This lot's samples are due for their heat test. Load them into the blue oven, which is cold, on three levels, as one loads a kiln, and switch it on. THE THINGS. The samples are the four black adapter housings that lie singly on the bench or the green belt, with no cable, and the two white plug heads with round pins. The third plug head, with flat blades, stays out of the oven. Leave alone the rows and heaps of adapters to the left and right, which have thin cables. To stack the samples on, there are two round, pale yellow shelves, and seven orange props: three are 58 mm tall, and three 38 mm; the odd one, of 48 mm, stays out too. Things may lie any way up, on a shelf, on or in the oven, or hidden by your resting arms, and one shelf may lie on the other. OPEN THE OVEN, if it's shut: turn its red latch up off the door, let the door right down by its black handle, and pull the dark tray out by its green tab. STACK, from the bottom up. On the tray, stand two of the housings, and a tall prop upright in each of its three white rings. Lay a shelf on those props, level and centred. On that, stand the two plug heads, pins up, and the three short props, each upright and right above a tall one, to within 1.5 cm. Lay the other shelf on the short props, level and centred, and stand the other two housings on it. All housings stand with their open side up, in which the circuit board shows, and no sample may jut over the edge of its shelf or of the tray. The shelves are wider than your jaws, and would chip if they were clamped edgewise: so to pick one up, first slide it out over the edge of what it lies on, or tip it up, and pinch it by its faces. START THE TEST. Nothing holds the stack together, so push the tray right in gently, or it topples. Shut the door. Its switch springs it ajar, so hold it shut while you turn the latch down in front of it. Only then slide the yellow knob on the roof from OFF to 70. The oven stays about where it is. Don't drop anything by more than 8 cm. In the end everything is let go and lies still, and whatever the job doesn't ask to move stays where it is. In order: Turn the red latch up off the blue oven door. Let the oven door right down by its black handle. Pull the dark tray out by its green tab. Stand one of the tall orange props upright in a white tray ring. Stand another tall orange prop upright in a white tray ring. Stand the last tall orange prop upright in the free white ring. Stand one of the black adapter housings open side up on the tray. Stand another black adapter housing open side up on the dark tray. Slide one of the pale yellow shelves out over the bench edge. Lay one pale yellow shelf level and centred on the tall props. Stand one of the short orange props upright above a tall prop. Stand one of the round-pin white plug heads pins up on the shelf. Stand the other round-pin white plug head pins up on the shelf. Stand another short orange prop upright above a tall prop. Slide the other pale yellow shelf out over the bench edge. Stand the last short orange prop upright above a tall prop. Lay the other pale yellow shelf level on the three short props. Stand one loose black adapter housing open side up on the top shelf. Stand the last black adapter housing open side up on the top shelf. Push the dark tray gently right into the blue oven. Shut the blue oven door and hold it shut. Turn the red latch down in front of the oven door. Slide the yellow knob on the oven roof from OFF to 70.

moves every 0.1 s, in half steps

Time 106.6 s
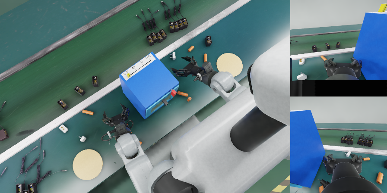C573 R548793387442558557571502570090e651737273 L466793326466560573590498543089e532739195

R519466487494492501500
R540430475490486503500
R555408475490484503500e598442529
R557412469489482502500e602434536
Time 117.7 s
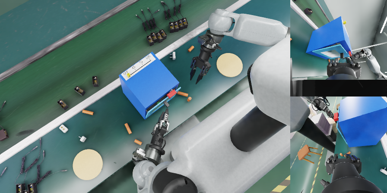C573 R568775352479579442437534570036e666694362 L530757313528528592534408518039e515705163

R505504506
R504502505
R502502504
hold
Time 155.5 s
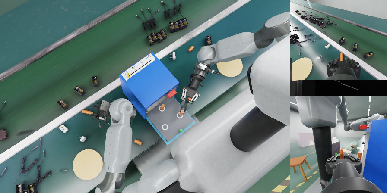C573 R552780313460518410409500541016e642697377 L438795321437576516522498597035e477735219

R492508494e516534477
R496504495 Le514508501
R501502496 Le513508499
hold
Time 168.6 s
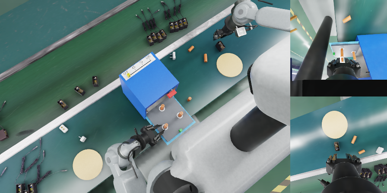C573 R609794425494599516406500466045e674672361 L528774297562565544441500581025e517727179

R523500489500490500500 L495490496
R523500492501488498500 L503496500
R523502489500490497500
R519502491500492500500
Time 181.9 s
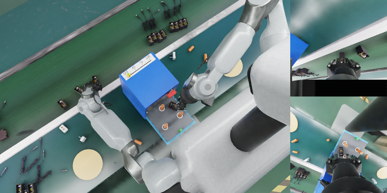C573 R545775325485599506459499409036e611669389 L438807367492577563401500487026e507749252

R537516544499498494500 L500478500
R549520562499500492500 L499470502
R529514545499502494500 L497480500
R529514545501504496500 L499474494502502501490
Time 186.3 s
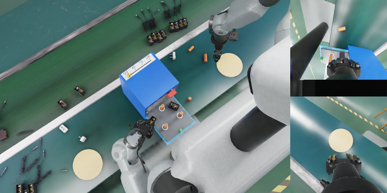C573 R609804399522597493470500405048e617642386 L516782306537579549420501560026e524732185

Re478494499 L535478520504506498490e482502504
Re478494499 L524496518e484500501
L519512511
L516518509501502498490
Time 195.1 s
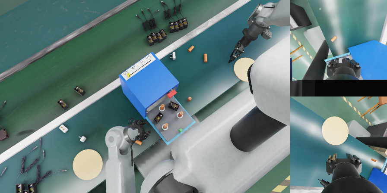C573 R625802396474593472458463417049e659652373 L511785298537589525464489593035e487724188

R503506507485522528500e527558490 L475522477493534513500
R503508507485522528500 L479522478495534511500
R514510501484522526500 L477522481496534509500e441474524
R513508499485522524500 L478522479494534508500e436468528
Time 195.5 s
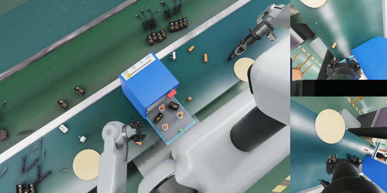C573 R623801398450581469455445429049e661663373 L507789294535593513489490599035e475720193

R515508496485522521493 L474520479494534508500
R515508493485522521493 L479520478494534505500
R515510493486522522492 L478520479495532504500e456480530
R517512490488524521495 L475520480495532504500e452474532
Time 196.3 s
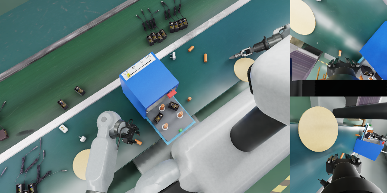C573 R625799398416553486457421456034e660684371 L498796285532594489538498593035e461714205

R516506482497530518494e529532469 L483514486494520501500
R514506481497532518500e532526466 L494506495
R517498483500534517495 Le480476508
R520500480499534514500 Le474470508
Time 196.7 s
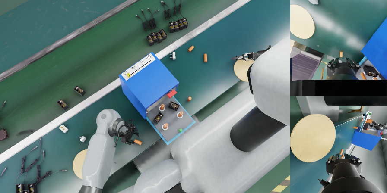C573 R627799397409541507459415466029e666689365 L497797284531594486543500590035e456710208

R518500478498534516500 L496504495
R516498477500534517500e543516450 L500504497
R522500476500534517500
R524504473498536516500 Le479470509
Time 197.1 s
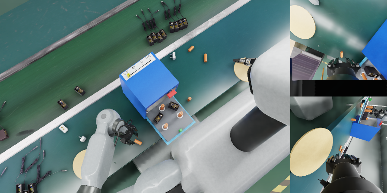C573 R630798395409529530463411475027e673692356 L497797284531594486543500590035e455709209

R528504468497536515500 Le476466510
R525506459494534515500 L496500495
R530504455491534516500
R533504450488534516500
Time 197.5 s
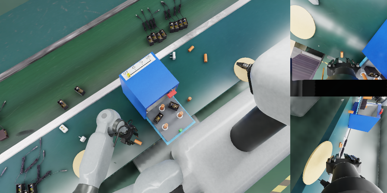C573 R634798390415522548468407485027e679695346 L497797284530594485543500590035e453706210

R540504440488532513500 Le484478506
R545502431489528512500 Le484476506
R539502439489520509500
R542504439491516506500
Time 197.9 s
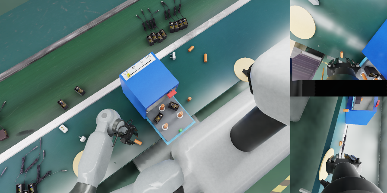C573 R642798379424519562475403498027e686696331 L497797284530594485543500590035e451704211

R544504438494514505500
R552506431494514505500
R538506454496510502500 Le489482505
R545518468493514503500 Le488480506
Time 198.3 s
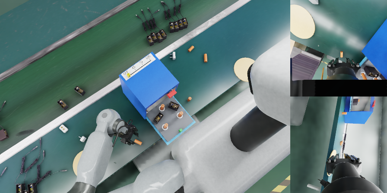C573 R649799369428519567478402504027e690697318 L497797284530594485543500590035e450702212

R551528470491518506500e500526428
R556534464491520506500e497532419
R540524475496516502500
R529524491496512502500
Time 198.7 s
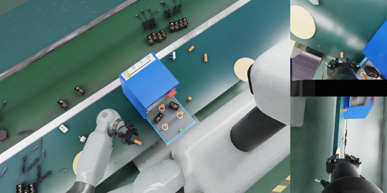C573 R657804365434519573483402511027e689702307 L497797284530594485543500590035e449701212

R526528501495512504500
R524528505496512502500e488528459
R518524503496510502500e489524457 Le492486504
R521516505499510502500 Le492484504
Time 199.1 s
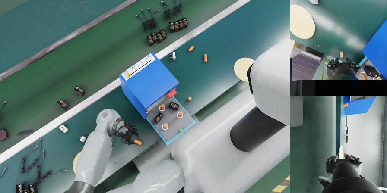C573 R660808366438520576486402515027e688706302 L497797284531594485543500590035e449700213

R518516498498508499500
R512514501499506502500
R510514503
R510514503499506502500e490516473
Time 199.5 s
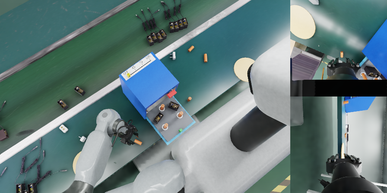C573 R663811366441521578488402517027e686709300 L497797284530594485543500590035e448700213

R510512500497506500500e492512467
R513506499
R508502496
R505502496
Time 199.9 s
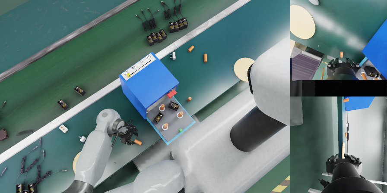C573 R664812367442521579489402518027e685710296 L497797284530594485543500590035e448700213

R504502495
R504502495
R504502495
R502502497
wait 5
R486498519
R474498540
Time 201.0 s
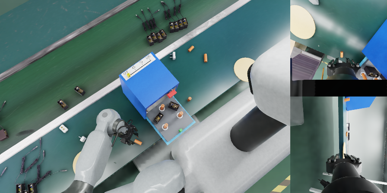C573 R663813368443522579488402519027e685710296 L497797284530594485543500590035e448700213

R465494551
R469494547
R472494539e498502496
R482478524502500501490e507488487
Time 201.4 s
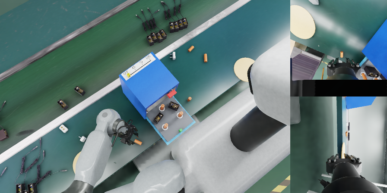C573 R657812376443522579488402518026e686708298 L497797284530594485543500590035e448700213

R495462511503502502490
R500464500500500500486
R498466506500500500491
R495478506500498500485
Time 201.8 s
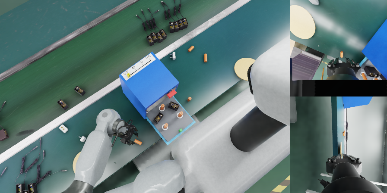C573 R657806376443521579488402518009e689703297 L497797284530594485543500590035e448700213

R496490502500498500489
R498496503500500500495e499502492
Re499504492
hold
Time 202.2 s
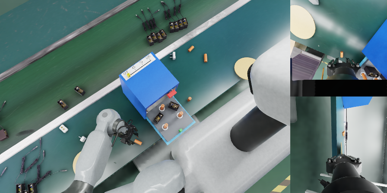C573 R657805377443522579487402518004e689702296 L497797284530594485543500590035e448700213

hold
hold
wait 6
R500486500
R500474500
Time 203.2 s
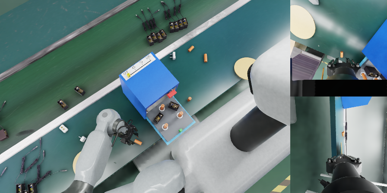C573 R656804376443522579488402518004e690700295 L497797284530594485543500590035e448700213

R483462490502502501497
R465456480503504502497
R449464465e506472460
R445474460502504504497e499484453
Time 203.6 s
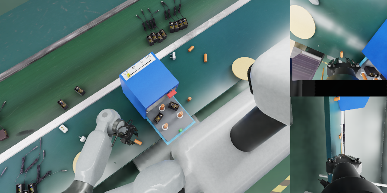C573 R649797372444520580489402517004e692694292 L497797284530594485543500590035e448700213

R443476459504506505497
R464488474
R463488473
R453484466502500501497
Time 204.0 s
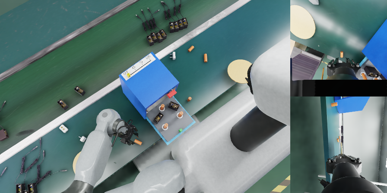C573 R640794367445517582491402515004e692693286 L497797284530594485543500590035e448700213

R438478456
R464488471e493498468
R464488471500500503497e492500470
R456482468503500502497
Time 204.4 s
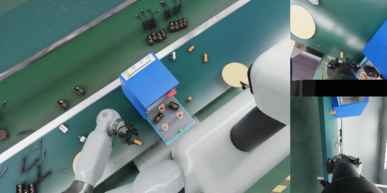C573 R631791360444516581492401514004e691692281 L497797284530594485543500590035e448700213

R440480457502498504497
R464488471
R465488473500498503497
R453484466503496502497
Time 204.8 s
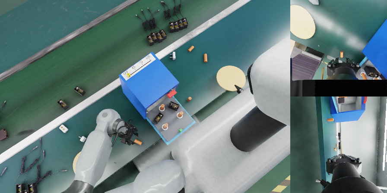C573 R622788354442514581493401513004e690691278 L497797284530594485543500590035e448700213

R438480456503494502497
R464486471
R465486473500496503497
R454484464502494501497
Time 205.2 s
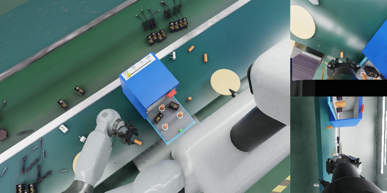C573 R613784347439512579494401511004e689691276 L497797284530594485543500590035e448700213

R438480456502492504497
R463488473
R464488474500494503497
R450482467503492502497
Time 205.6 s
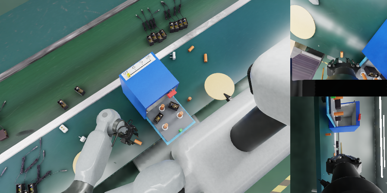C573 R604782341435511575495401509004e689691274 L497797284530594485543500590035e448700213

R437476457503490502497e495502486
R463486476502494501497
R465486477500494503497
R451486465502488501497
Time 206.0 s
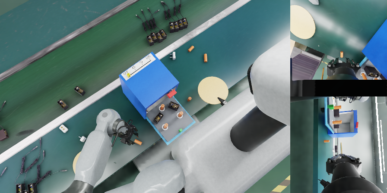C573 R595779334430509571495400508004e688692273 L497797284530594485543500590035e448700213

R437480457502486504497
R438480460504486505497
R436480462505484504497
R436480462503484502497
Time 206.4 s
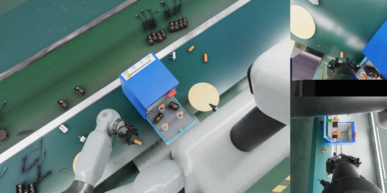C573 R583775325423507563496400506004e688693274 L497797284530594485543500590035e448700213

R437478464502484504497
R434478465502482504497
R434480465505480504497
R433480466504480505497
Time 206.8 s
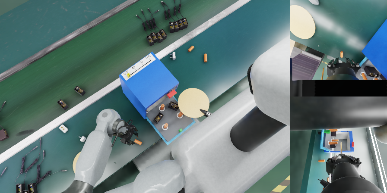C573 R570772318415505553497400504004e688696277 L497797284530594485543500590035e448700213

R432482468502480504497
R431478470502480504497
R432482471504480505497
R439486476504480505497
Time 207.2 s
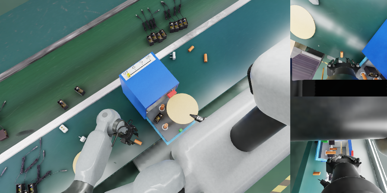C573 R557770311409503540498400502004e687700280 L497797284530594485543500590035e448700213

R448490483502484504497
R458490487503488502497
R468492489502492501497
R477502494500494503497
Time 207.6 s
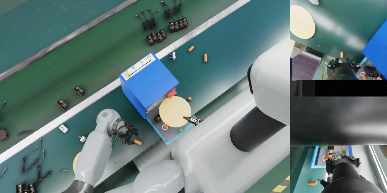C573 R550769308406502533499400501004e686704283 L497797284530594485543500590035e448700213

R484510496500494503497
R488514496
R490510497502496501497
R488510496
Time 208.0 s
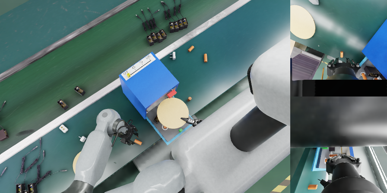C573 R548772308405501530499400501004e685707284 L497797284530594485543500590035e448700213

R490510497
R488512496500498503497
R491508496
R494502501
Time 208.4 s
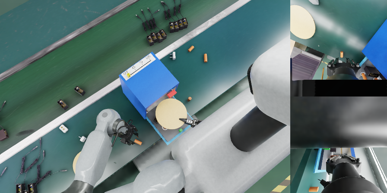C573 R546774307404500529500400501004e683709284 L497797284530594485543500590035e448700213

hold
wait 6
R498506499
R498512499
R500516500
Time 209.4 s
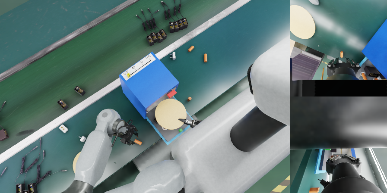C573 R546775307404500529500400501004e682711284 L497797284530594485543500590035e448700213

R500512500
R500512500
R500512500
R500508500500498500514
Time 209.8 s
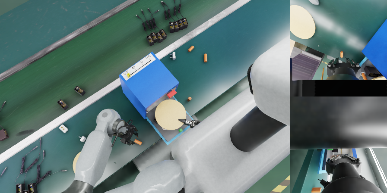C573 R546777307404500529501400501005e682712283 L497797284530594485543500590035e448700213

R500502500500498500512
R500500500501500498510
R502502501
R502504501
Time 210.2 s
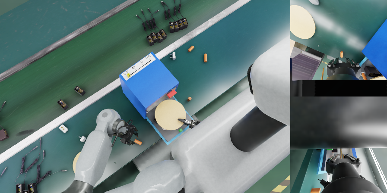C573 R545777307404499529501400500015e681712283 L497797284530594485543500590035e448700213

R503504500
R503504500
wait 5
R519500494 L501524498
R538500488 L505546496
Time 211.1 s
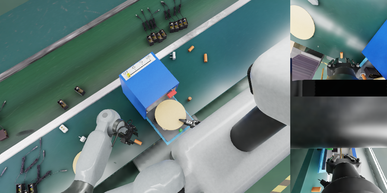C573 R548777306404499529501400500015e682711284 L497800284530594486543500590035e448700213

R531504491 L507536493
R531504491 L506524495
R533500492 L503522500
R534504490 L505524496
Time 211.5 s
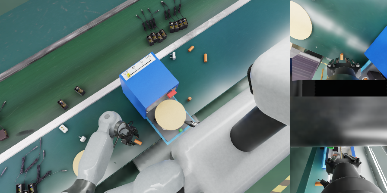C573 R554777304404500529500400500015e684708284 L497805284530594486543500591035e449703214

R529502491 L505520496
R524500495 L504516498
R519502494 L503512500
R511502498 L504514498
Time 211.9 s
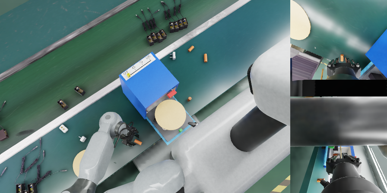C573 R558777303404500529500400500015e686705284 L498808283530594486542500591035e450704215

R504502501 L504516498
L505518496
L504516498
L504510498501500498472
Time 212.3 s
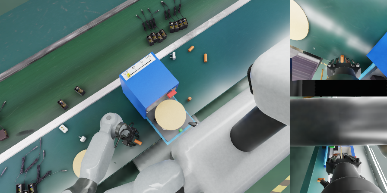C573 R558778303404500529500400500015e686705284 L498810283530594486542500591031e450705215

L503506500501500498472
L501502498500500500481
L498502499500500500492
L498502499500500500492
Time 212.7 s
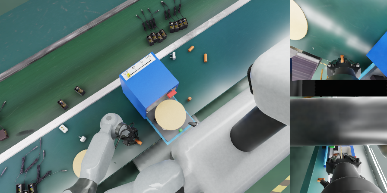C573 R559778303404500529500400500015e686705284 L499811283531594486542499591015e450705215

L498502499499500502492
hold
hold
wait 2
R505490511492506501500 L500484500503502502490
